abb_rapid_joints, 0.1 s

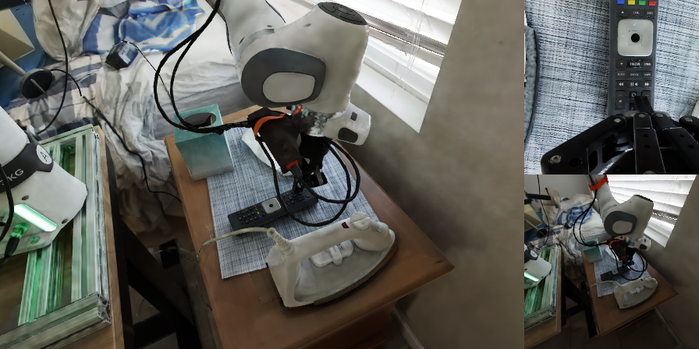R joints -21 37 4 -126 -5 151 -12, 455 -131 48, -21 7 -97, 1 100 7, 0. Camera 280 -498 542, 19 65 -73, 90 -41 -13
MoveAbsJ [-20.9,37.1,4.0,-126.1,-5.1,150.7,-11.7], vmax, fine, tool0;
g_MoveTo 0.0;

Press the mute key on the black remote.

MoveAbsJ [-20.7,36.8,3.6,-126.4,-5.3,151.2,-11.0], vmax, fine, tool0;
